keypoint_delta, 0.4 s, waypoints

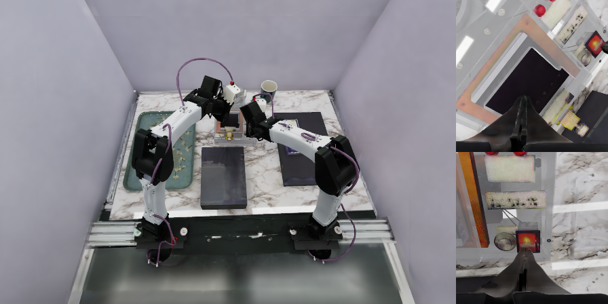R 114 739 526, 2 71 70, 100 0 -2, 0. L 3 692 574, 61 66 44, 60 -1 -80, 0. Camera 851, 0 87 49, 100 0 0

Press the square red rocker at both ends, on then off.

R497533503508513488508511488 L499499500499502500499501500
